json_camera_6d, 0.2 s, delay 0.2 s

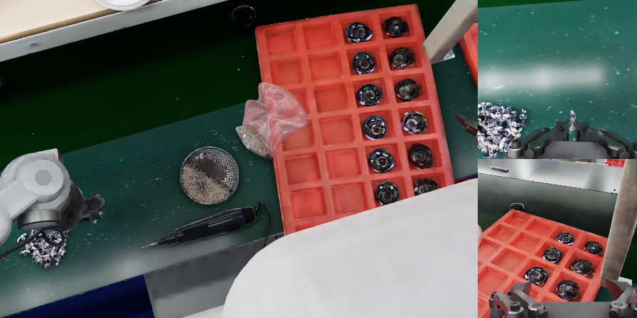R 416 -102 940, -49 -47 74, 79 -59 15, 89. L -282 113 1035, 0 23 97, 98 -21 5, 10. Camera 1084, 0 -23 -97
{"right": {"position": [0.416, -0.102, 0.940], "rotation": [-0.368, -0.656, -0.659, 0.793, -0.591, 0.146], "gripper": 0.089}, "left": {"position": [-0.282, 0.113, 1.035], "rotation": [-0.220, -0.949, 0.224, 0.976, -0.215, 0.047], "gripper": 0.010}}

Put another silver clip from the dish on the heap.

{"right": {"position": [0.416, -0.102, 0.940], "rotation": [-0.368, -0.656, -0.659, 0.793, -0.591, 0.146], "gripper": 0.089}, "left": {"position": [-0.330, 0.136, 1.037], "rotation": [-0.246, -0.943, 0.226, 0.969, -0.240, 0.055], "gripper": 0.000}}
